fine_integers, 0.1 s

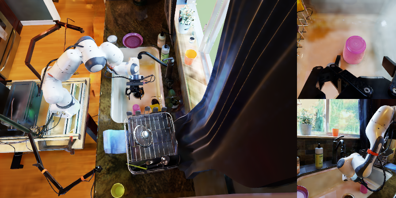R 486 92 -112, 1 -71 -70, -100 -2 1, 88. Camera 572 -623 1303, 2 45 -89, 100 -3 1
48645,9199,-11181,17692,-17373,7379,8830

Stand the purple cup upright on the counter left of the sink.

48943,8167,-12609,17711,-17386,7371,8832
